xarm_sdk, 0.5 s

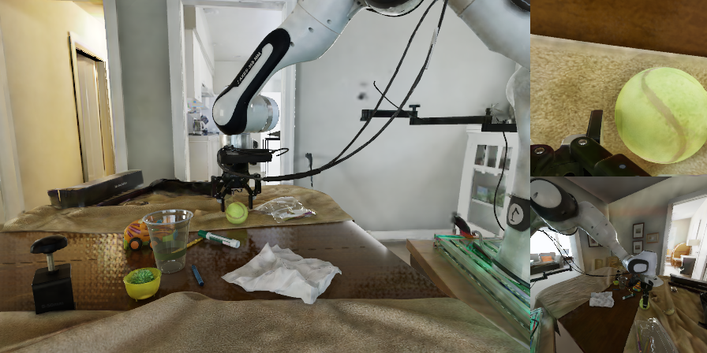R 618 -254 47, -1 0 -100, 88 48 -1, 79. Camera 405 545 282, 16 -97 -17, -99 -16 0
arm.set_servo_cartesian([617.5, -254.2, 47.2, -179.7, -0.3, 118.4])
arm.set_gripper_position(770)

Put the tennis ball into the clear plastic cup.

arm.set_servo_cartesian([617.0, -252.5, 48.6, -179.8, -0.3, 118.6])
arm.set_gripper_position(773)
